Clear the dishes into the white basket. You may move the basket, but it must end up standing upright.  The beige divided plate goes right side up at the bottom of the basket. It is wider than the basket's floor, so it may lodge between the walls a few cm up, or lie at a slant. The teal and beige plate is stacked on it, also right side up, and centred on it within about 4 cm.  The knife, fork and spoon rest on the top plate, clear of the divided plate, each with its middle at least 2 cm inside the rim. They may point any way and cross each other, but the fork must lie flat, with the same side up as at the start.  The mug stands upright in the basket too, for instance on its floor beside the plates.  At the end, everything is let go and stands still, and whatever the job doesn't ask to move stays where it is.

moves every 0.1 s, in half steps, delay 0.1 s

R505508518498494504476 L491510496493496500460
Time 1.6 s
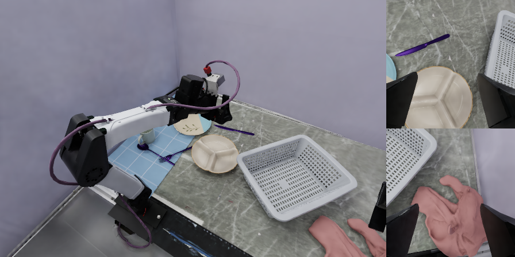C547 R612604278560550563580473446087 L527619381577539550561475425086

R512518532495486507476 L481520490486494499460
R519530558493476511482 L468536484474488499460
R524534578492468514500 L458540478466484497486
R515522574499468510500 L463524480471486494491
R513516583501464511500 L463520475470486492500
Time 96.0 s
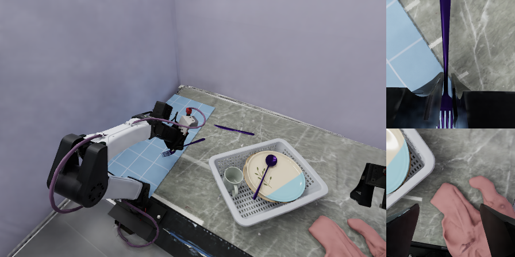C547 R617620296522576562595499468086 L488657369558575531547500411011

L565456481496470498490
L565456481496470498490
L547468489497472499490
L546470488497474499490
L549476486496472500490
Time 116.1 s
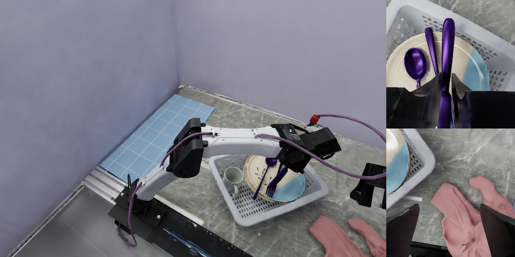C547 R617620296522576562595499468086 L585639336550570551572499431012

L492472502512472493490
L495472503512476493490
L496476500513478495490
L497478499511480496490
L497476499511480496490
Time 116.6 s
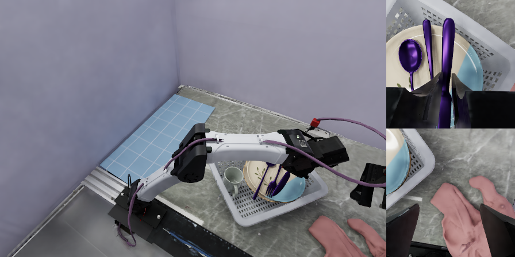C547 R617620296522576562595499468086 L586640333546570555578498437012

L494476501512480498490
L491474508514482497490
L488474511514486497490
L488472516514488497490
L489472518514488497490
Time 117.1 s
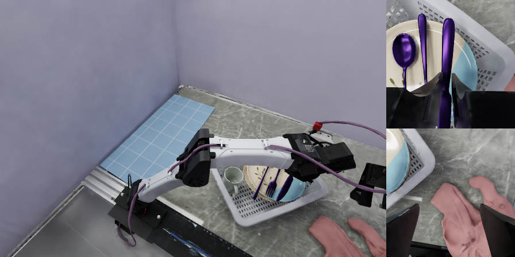C547 R617620296522576562595499468086 L587640330544570556580497440012

L489472518514488497490
L489472518514488497490
L491474517512490498490
L494474513510492497490
L499476510507494496490
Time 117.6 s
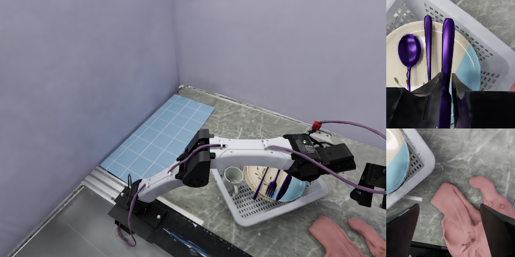C547 R617620296522576562595499468086 L585639331542568560582500443012

L500486507505496497490
L500496504
hold
L499504498
L501506497
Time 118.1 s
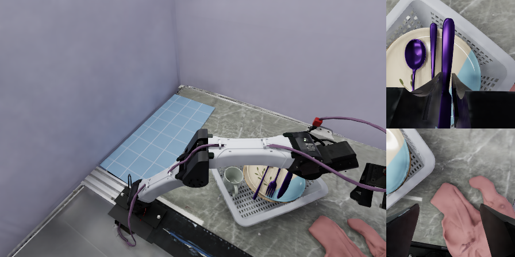C547 R617620296522576562595499468086 L585636333542565564584500445012

L501506497
L501506497
L501506497
L499506498
L499504498
L499504498
L499504498
L499506498
L499504498
hold
L503498498
L503496498
L503506498498502501490
L503514498498502504490
L502530496498502508490
L502546496497502511490
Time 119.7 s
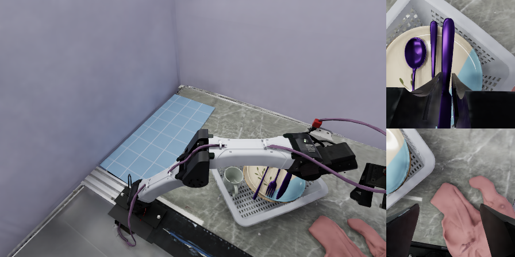C547 R617620296522576562595499468086 L585638333541566563583501445012

L502556496498502513490
L501558497498500513490
L501552497497500511490
L499552498499500510490
L499546498498500508490
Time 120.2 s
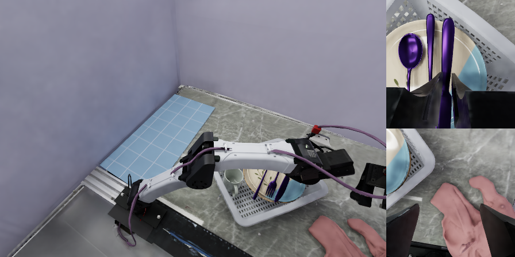C547 R617620296522576562595499468086 L585644332538568563583505445012

L499540498
L503528498
L504524500
L504518500499500498514
L504516500499500498512
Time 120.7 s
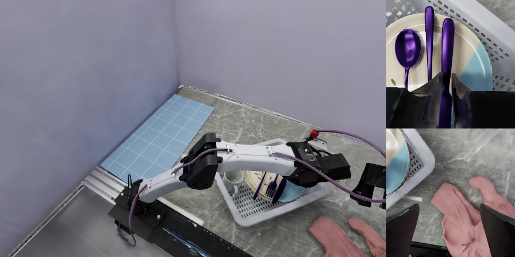C547 R617620296522576562595499468086 L584649332536569563583507444012

L504510500499500498511
L506500499
L504498500
hold
L499486498
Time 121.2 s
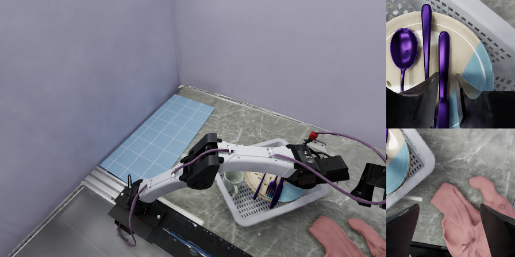C547 R617620296522576562595499468086 L585650332536569563583507444024

L494474497
L480452498
L468432496
L439420502
L415402509499498498500
